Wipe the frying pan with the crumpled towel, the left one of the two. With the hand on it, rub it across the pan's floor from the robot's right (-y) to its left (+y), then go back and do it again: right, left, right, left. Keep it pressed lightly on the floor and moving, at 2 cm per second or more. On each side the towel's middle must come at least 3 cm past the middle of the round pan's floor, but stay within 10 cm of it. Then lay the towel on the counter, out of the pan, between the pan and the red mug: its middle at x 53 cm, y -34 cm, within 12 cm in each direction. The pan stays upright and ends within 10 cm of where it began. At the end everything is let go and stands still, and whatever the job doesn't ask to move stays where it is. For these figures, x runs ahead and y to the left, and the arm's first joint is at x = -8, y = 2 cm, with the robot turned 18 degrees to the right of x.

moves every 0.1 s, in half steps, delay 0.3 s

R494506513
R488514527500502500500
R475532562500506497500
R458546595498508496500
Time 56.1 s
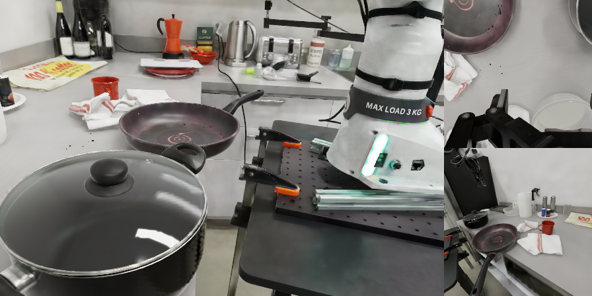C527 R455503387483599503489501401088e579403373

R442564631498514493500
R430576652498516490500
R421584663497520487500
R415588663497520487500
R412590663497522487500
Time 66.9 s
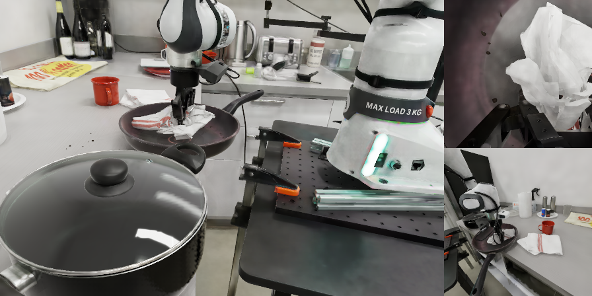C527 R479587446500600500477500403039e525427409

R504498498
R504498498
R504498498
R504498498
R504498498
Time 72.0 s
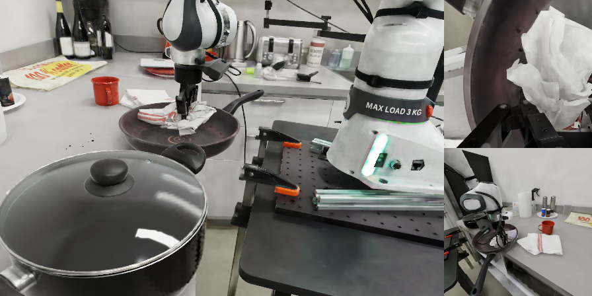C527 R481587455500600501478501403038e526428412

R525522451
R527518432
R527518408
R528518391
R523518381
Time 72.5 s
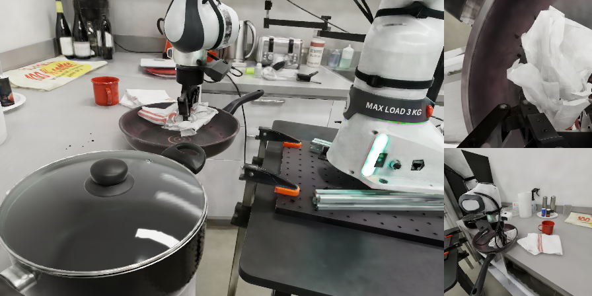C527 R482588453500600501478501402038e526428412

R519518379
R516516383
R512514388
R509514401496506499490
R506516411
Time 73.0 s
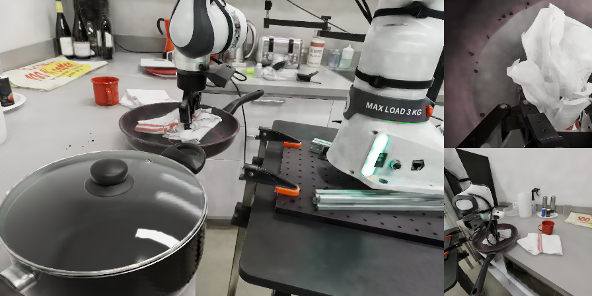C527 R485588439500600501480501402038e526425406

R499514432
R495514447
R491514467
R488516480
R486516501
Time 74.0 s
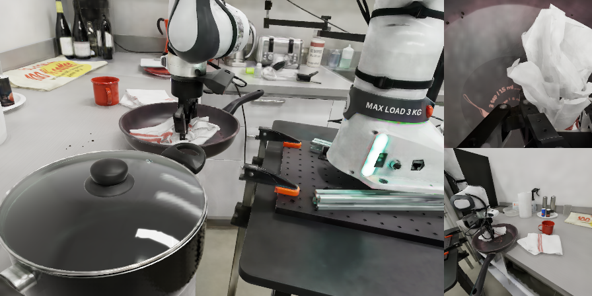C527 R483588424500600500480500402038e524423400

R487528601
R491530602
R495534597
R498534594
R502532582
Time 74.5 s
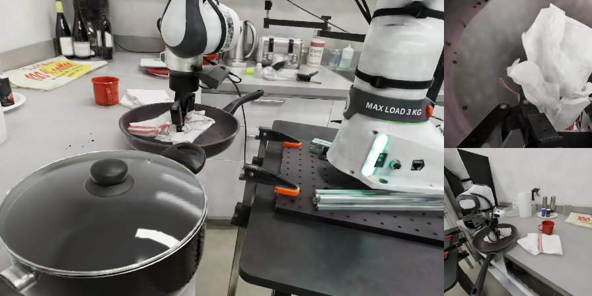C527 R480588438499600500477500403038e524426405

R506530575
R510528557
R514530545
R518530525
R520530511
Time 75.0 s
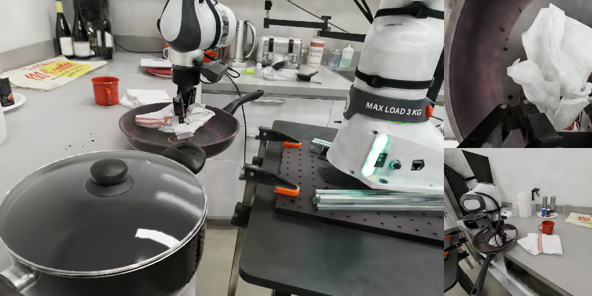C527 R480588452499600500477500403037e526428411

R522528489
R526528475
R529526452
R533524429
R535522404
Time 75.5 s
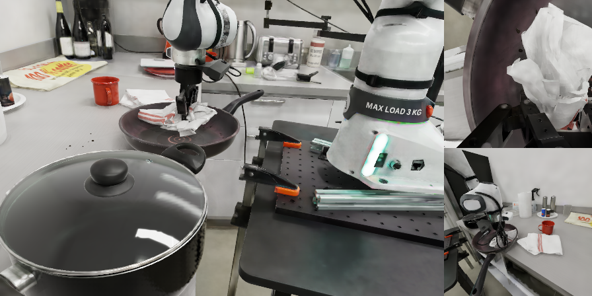C527 R481588455499600500477500403037e527428413

R534522386
R530522375
R526520374
R522518401
R518518409
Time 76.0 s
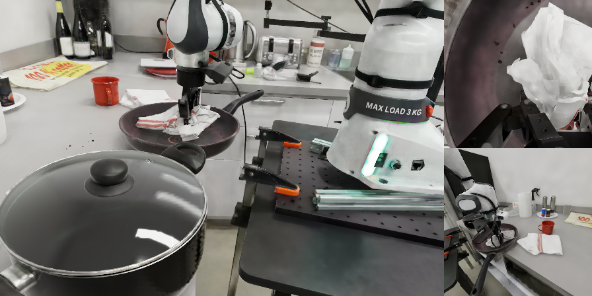C527 R483587446499600501479501402036e527426410

R515518419
R512516429
R508516434
R505516437
R503516443
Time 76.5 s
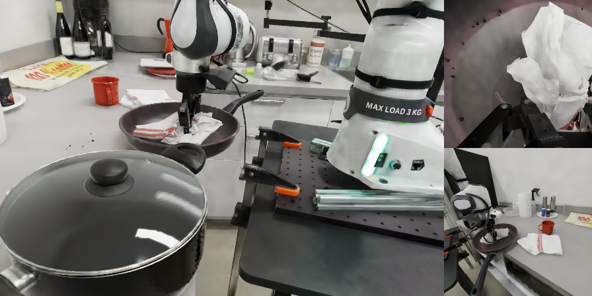C527 R485587432500600500480500402036e526424404

R503514453
R499514457
R496514461
R495514465
R493514474
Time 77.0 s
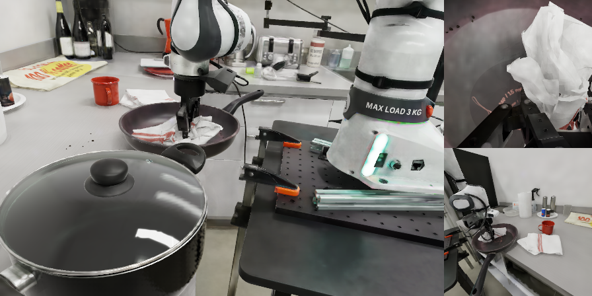C527 R485588426500600500480500402036e525423401

R488514483
R489514488
R490514490
R490514490
R490516490
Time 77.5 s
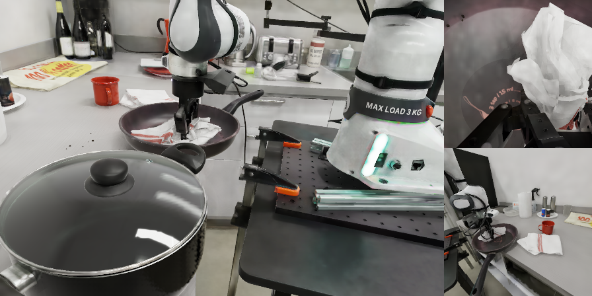C527 R484588424501600500480500402036e524423400

R490516490
R500500500500500500490
R500500500
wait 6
R500484503
R500470503
R501428506
R502390510
R494346516
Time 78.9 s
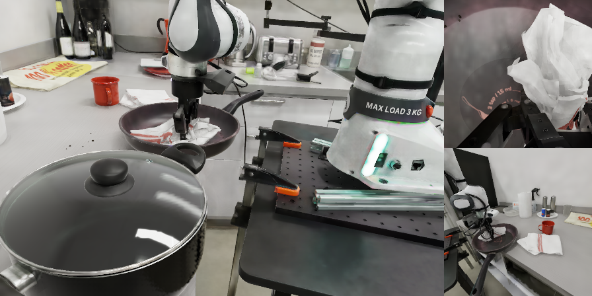C527 R484587423500600500479500402036e525422399

R491316521
R467310527
R447316536
R412352550502506501490
R384390562500506500490
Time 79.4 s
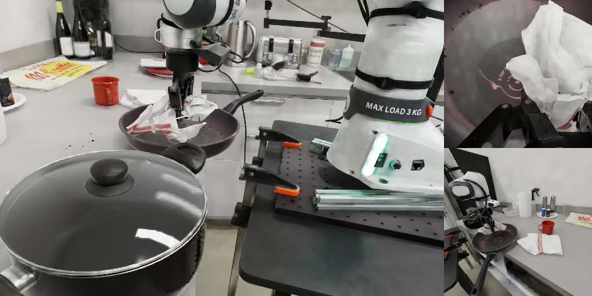C527 R480570426501600500481500402035e536414393

R362436573501506498490
R347474579501506496490
R335502581501506496490
R326518582499506494490
R319526582498506496490
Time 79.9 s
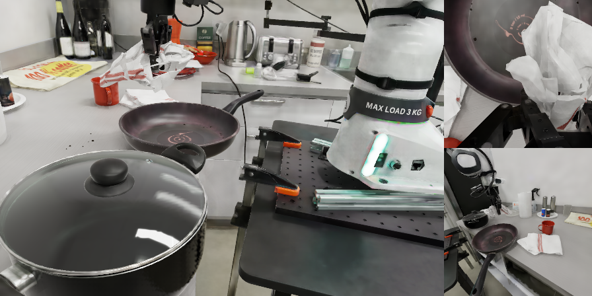C527 R462544434498600500480500402035e545409389

R316526582498506496490
R323550580497506497490
R333574577497506497490
R373618564496506499490
R408652552496508499490
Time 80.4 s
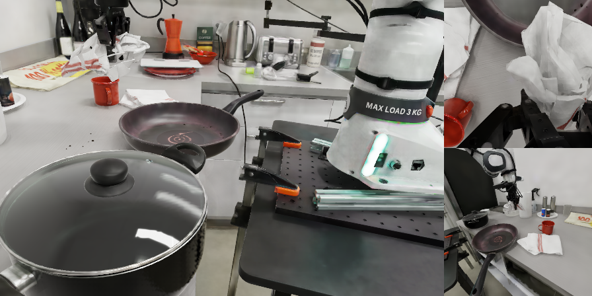C527 R433544446500600502481502402035e526421396

R445664538496508499490
R466660529497508500490
R474636525497508503490
R478616521498506506490
R481590520498506506490
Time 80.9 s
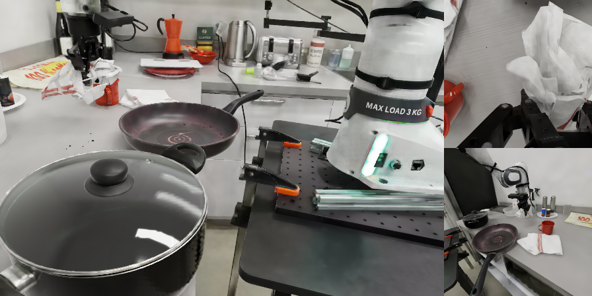C527 R416565453502600501481502402035e508442403

R483574520498506506490
R483554520498508506490
R485542519496508507490
R487536513496506507490
R490534510498506506490
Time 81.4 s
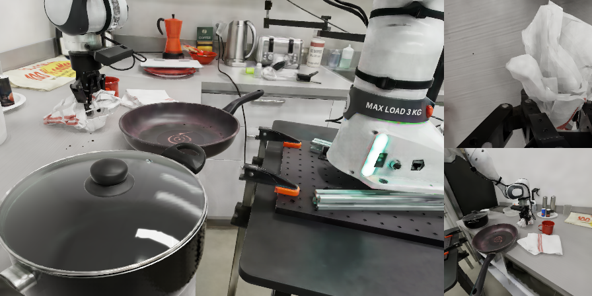C527 R415584454504600501481502402035e502456406

R491532508498506506490
R491532508498506506490
R491530508498506506490
R492530506498506506490
R494530508498506506490
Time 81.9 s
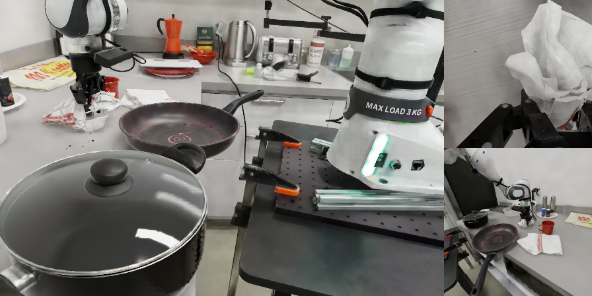C527 R414585455503600501480502402035e502457407

R494530508498506506490
R494530508498506506490
R494530508498506506539
R494530508498506506539
R494530508498506506539
R492528509498506506531
R494518511499506504521
R495504512499504504512
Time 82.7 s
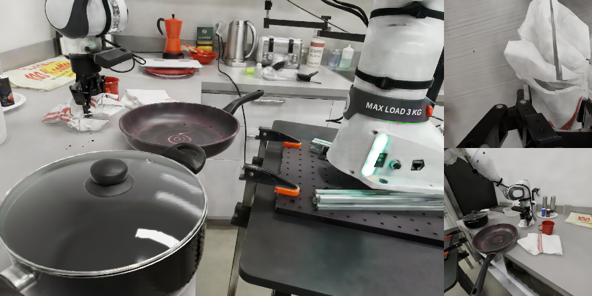C527 R414586454503600501480501402048e502458407

R496494507
R496490502
R500490497
R502494494
R505496494
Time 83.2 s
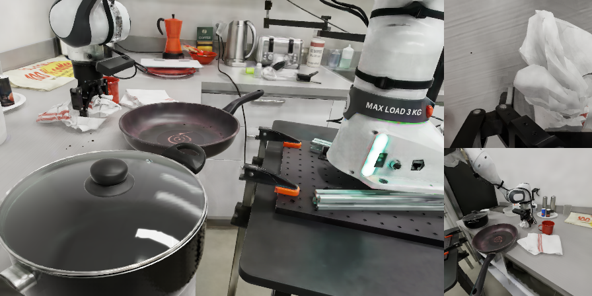C527 R413590456500600500477500403075e501461408

R505496497
R507496498
R507496498
R507482498500500497513
R507470498500500497513
R507434498500500497510
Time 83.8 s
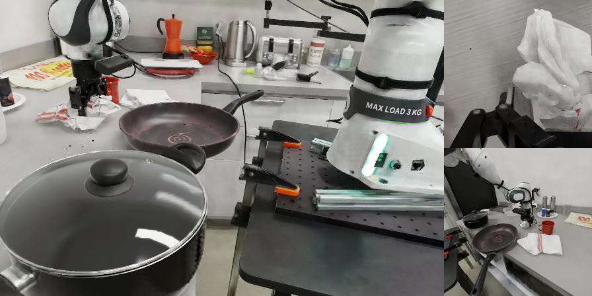C527 R412590456499600500477500403075e501461408

R511402496
R519364492
R526338490
R540336489499500494500
R551346488501500493500
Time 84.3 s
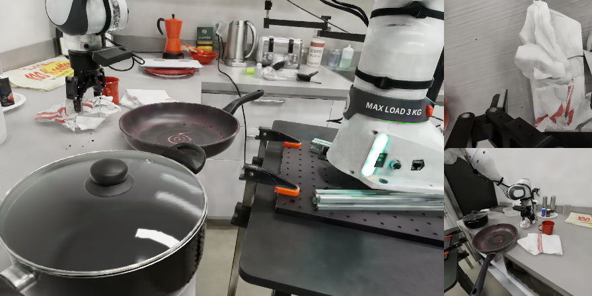C527 R411582457498600500477500403088e503456408

R560376487501500493500
R561402488502498491500
R554436490502498491500
R546458494504498493500
R537480499504498493500
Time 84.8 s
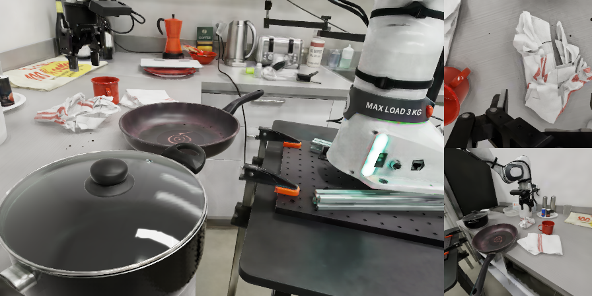C527 R413554455497600499477498403088e510440404

R530492501504498493500
R523498503504498493500
R519498505505498494500
R516498506505498494500
R515496507505498494500
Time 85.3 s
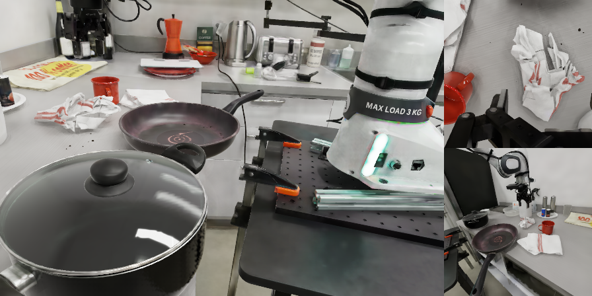C527 R417547454498600498476497403088e515433403

R513494506504498495500
R509496505
R506496502
hold
hold
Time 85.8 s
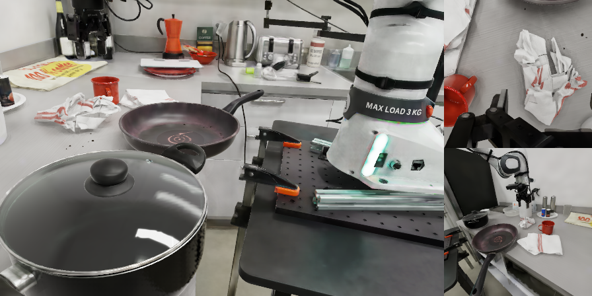C527 R419547454500600499478499403088e515433402

hold
hold
hold
hold
hold
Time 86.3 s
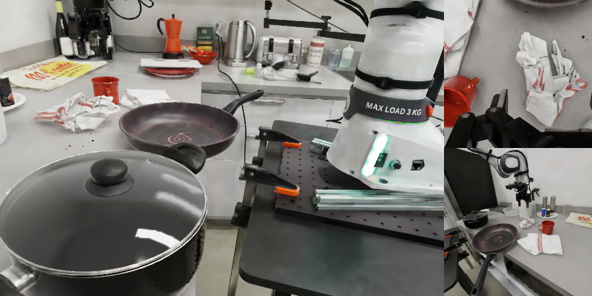C527 R420546454501600500477500403088e515432402

hold
hold
hold
hold
hold
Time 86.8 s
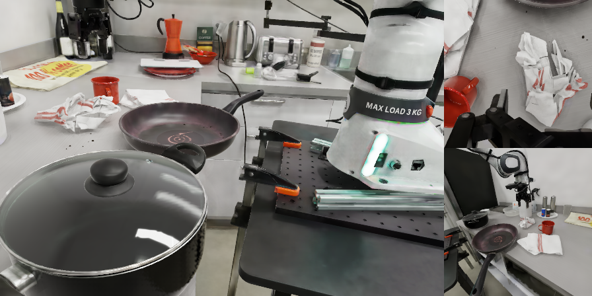C527 R420546454501600500477500403088e515432402

hold
hold
hold
hold
hold
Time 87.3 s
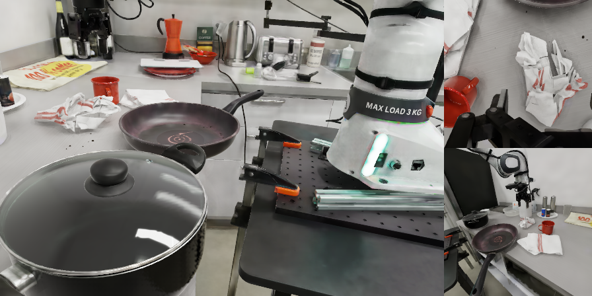C527 R420546454501600500477500403088e515432402

done
